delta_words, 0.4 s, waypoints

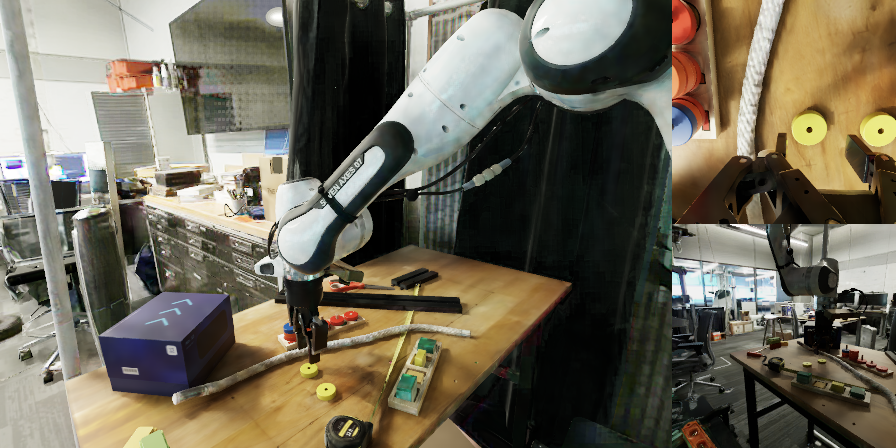R -75 421 628, 0 100 0, 50 0 -87, 49. Camera 471, -1 25 97, 100 5 0

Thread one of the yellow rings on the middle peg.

R left 1 down 36 away 1 tipaway 0 close 1
